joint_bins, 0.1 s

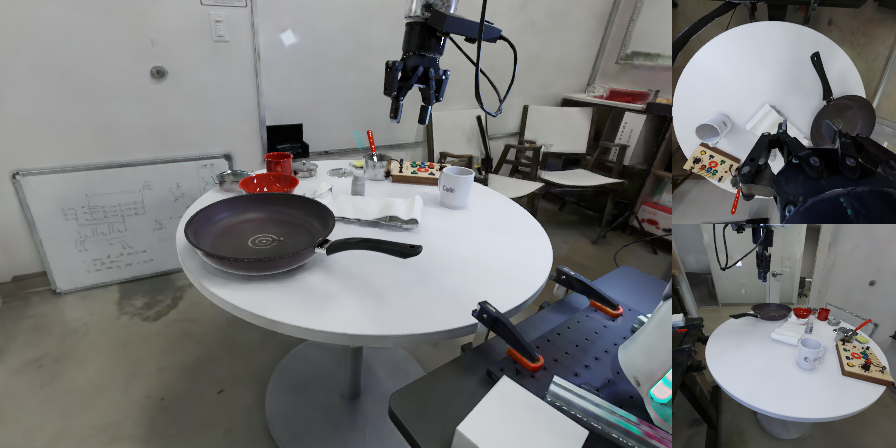R joints 4 0 -8 -132 9 129 -7, 504 -9 269, -3 13 -99, 4 99 13, 65. Camera -18 480 402, 75 -47 -45, -52 -85 2

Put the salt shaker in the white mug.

127 136 128 135 128 131 128 192
